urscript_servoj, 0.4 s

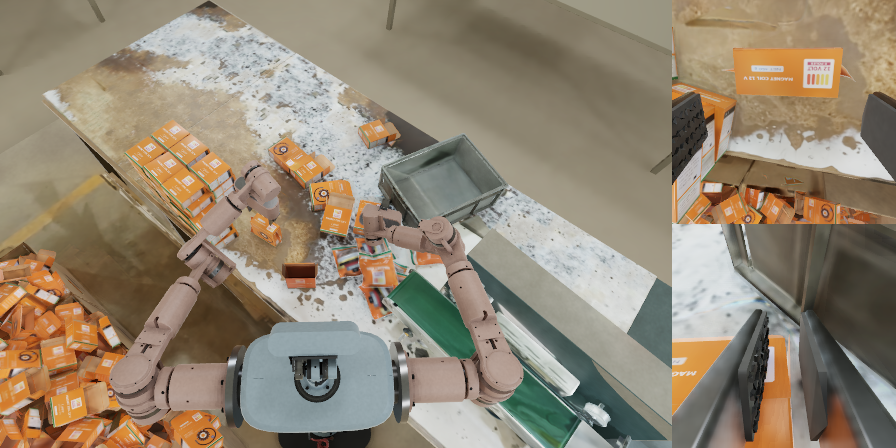R joints -10 98 -33 -49 41 61 108, 703 -262 52, 77 -26 -59, -31 -95 0, 15. L joints -156 -101 138 -63 -33 112 -15, 579 201 206, 15 7 -99, -56 -82 -14, 82. Camera -104 -18 1376, 48 -3 -88, -3 -100 2
servoj([-0.1756, 1.7050, -0.5831, -0.8506, 0.7161, 1.0575, 1.8832]) # right
rq_move(209) # right
servoj([-2.7141, -1.7617, 2.4075, -1.0993, -0.5765, 1.9634, -0.2665]) # left
rq_move(1) # left

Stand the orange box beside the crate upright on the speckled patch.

servoj([-0.1828, 1.6802, -0.5454, -0.8708, 0.6821, 1.0704, 1.8713]) # right
rq_move(228) # right
rq_move(0) # left
